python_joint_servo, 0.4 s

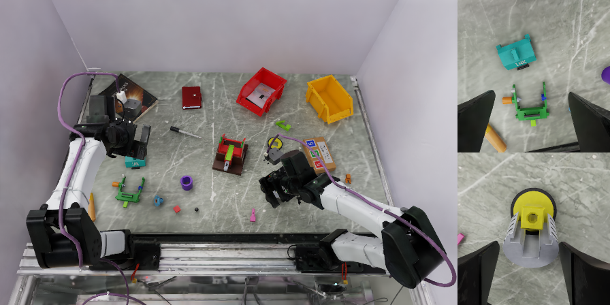R joints 33 66 29 -17 -3 -4, 210 -159 36, 45 36 -81, 62 -79 -1, 74. L joints 4 72 60 -45 9 15, 295 303 150, 55 -14 -83, -25 -97 0, 90. Camera -200 28 953, 52 -3 -85, 0 -100 3
right.servo_j([0.581, 1.155, 0.499, -0.300, -0.059, -0.064])
right.gripper.move(0.074)
left.servo_j([0.064, 1.260, 1.046, -0.783, 0.161, 0.268])
left.gripper.move(0.090)

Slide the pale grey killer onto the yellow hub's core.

right.servo_j([0.595, 1.159, 0.496, -0.258, -0.012, 0.002])
